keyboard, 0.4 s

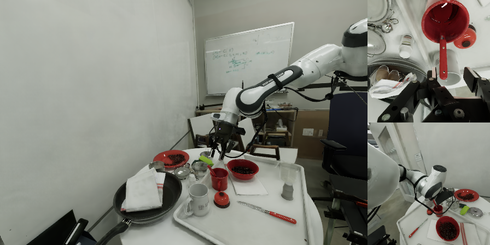R 129 343 634, -38 87 -33, 65 0 -76, 43. Camera 527, -2 25 97, 100 7 0

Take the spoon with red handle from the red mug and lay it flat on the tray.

> a15 f42 s13 x10
